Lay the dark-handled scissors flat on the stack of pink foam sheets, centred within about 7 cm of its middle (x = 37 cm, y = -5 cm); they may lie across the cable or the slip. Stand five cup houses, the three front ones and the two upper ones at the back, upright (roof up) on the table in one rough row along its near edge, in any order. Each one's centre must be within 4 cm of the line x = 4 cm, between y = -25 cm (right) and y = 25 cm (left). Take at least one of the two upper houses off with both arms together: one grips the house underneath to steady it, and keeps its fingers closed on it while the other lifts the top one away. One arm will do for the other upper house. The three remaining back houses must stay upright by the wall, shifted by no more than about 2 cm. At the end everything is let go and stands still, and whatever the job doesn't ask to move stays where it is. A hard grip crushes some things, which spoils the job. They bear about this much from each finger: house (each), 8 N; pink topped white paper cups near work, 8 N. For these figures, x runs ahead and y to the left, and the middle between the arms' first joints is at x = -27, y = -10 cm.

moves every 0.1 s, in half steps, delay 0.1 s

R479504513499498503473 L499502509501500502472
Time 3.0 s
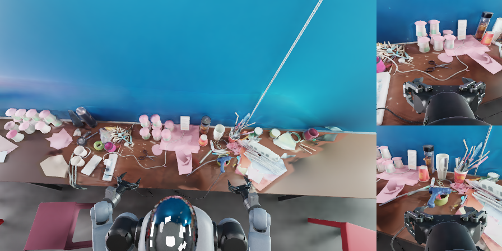C561 R574788315484558580597497522103e566744168 L410791322528559576594498467104e415755178

R461506525501496506473 L500504520502500504472
R427506548504492505480 L500508535503502503480e453502518
R407512563503492503494e549538549 L498512546504502500495e437504527
R387510572505490502500e556546565 L498518557
R383514572504488500500 L499518568504502498500
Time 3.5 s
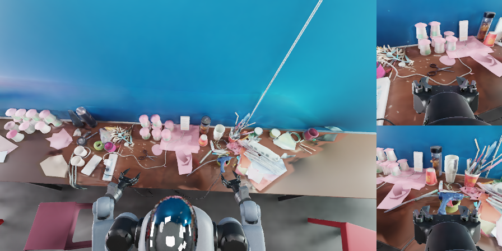C561 R559792325479557580597499526076e572751176 L410793330527558577594500466076e407757183

R382514574503488503500 L497518575
R384514575505488502500 L494522577504500498500e450528567
R387514577505488502500e515566602 L496520578506502498500e448522568
R386516575503490503500e507562608 L497522575
R390518573503490501500 L496520578504500498500
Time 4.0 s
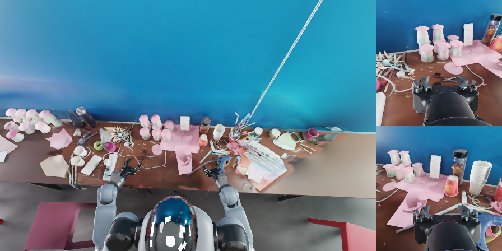C561 R530796344471554579594499535076e576768199 L410797349530554579593500464076e396765200

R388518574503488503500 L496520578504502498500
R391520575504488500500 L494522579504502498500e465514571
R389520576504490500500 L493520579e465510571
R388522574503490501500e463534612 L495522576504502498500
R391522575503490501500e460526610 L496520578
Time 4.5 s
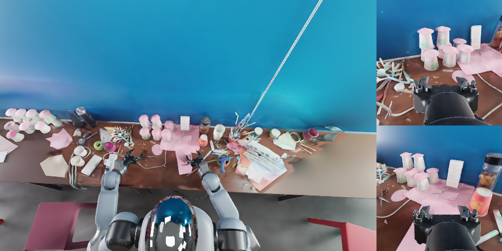C561 R501800363462550578590499544076e573780227 L410802369532551580593500463076e390771218

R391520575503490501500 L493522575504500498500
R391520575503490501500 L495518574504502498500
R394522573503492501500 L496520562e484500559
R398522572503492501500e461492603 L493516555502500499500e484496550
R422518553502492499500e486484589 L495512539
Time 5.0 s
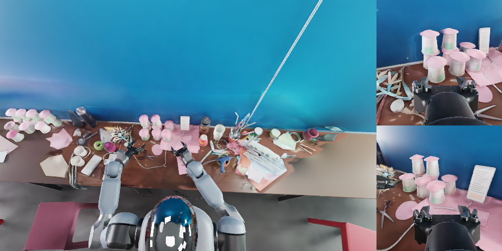C561 R472804381455547575586500552076e560784252 L410806387534548581592500461076e388774234

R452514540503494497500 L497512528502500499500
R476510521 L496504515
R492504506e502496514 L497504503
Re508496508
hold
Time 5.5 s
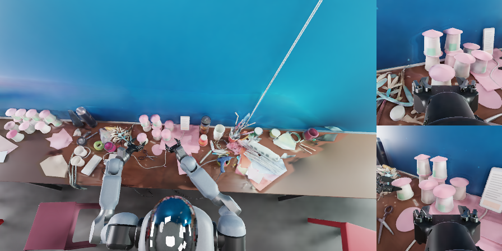C561 R463807387452547574584499554076e557782264 L409807392534546582592500462076e387774239

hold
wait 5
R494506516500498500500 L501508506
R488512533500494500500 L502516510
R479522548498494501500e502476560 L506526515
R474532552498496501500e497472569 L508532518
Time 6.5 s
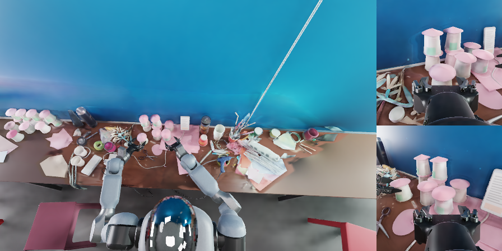C561 R461808392450546573582500557076e557780268 L410809393534546582592500461076e388774241

R474536552 L505530517
R474536546 L502526514
R476528530499500498495 L502520510500498500495
R486522523499500498495e496480536 L501516508500498500495
R493512509499500498495e507484527 L500508504500500500495e492494506
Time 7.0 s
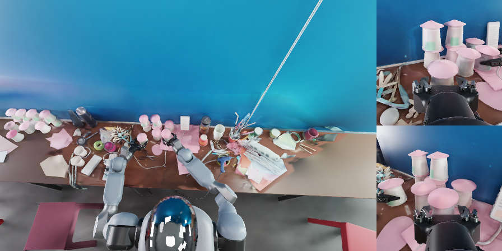C561 R455814403449546572582500558073e553776280 L411815397534546582592500461074e390776244

R502504506501500497495 L499502503500500500495e489494505
R502504499500500500495 L496500502498500501495
R499504498500500500495 L500500500500500500495
R499504498498500501495 L498500501500500500495
R499504498498498501495 L497502499500500500495
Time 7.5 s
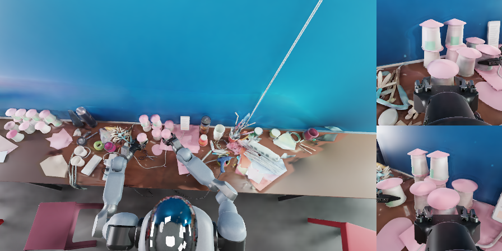C561 R454815404450546573582499557065e554774283 L411816398534546582592500461066e389775245

R499502498500498500495 L499500498500500500495
R503500501500500500495 L500500500500500500495
R500500500500500500495 L500500500500500500495
hold
hold
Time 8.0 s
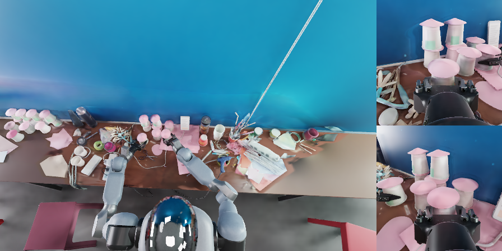C561 R454815404449547572581499558060e554774283 L411816397534546582592500461062e389775245

R500500500500500500508 L500500500500500500508
R500482489 L498482490
R498464479 L498464479
R495450463 L498450464
R494446450e536496493 L500448454
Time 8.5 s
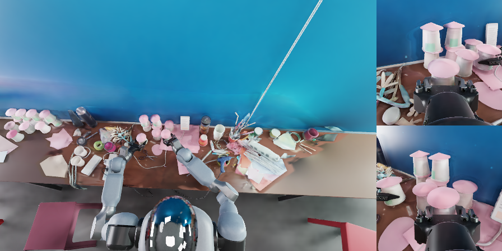C561 R455811401450547572582499558060e555774282 L411812394534547581592500461062e387774242

R494466466e529492501 L500468470
R493482490 L502486490
R497494499
hold
hold
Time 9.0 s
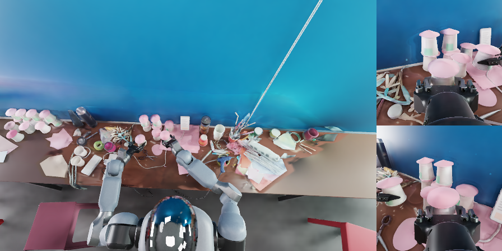C561 R454806396449547572582499558060e561774281 L411806389534546582592500461062e386773235

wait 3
R508500477500496500500 L511500480
R515498452500492500500 L524498459
R522500414500488500500 L547498428
R524496388500484500500e589488453 L559494409
R527496375498480501500e598480449 L567492397
R528488377501480502500 L566490396e513470399
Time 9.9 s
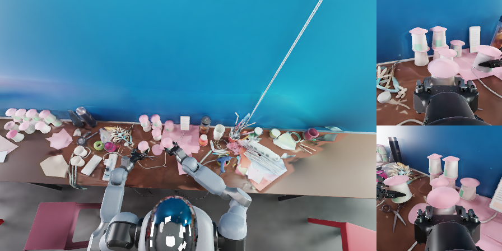C561 R460806378443548567576499565060e575772273 L420807374534547582592500462062e390771221

R528490373501480502500 L567490393e515462398
R527492369501480502500 L573490391
R528490373501480502500 L573490391
R528492373498480501500 L572490393
R529494375498480501500 L567494393
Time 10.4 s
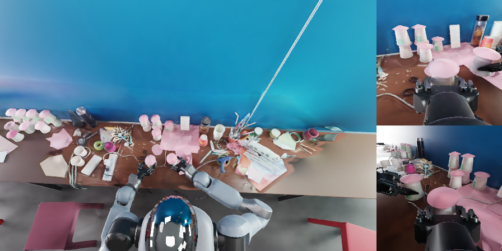C561 R469804346432547557564499577060e596764257 L436805346534547582592501462062e396762195

R528496373501480502500 L567498391
R517524393500486500500 L548524410
R505548411498492501500e516488450 L532546428
R497548442e499506461 L512550451
R498546466 L504546468
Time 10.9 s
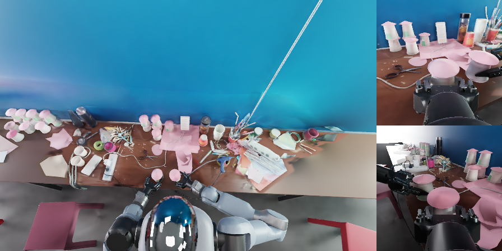C561 R474809321426546548554499584060e608754245 L447810324534546582592500461062e402748178

R497530484 L500530485
R497524488 L499524487
R498512496 L499512494
R499506498 L501506497
hold
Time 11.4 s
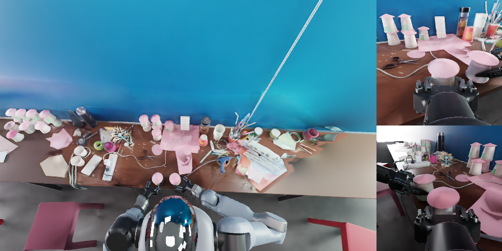C561 R474815317426547548554499584060e607755242 L447815321534547582592500461062e403747177

hold
hold
hold
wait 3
R500486500500500500540 L502484499500500500532
R500472500500500500540 L500466500500500500532
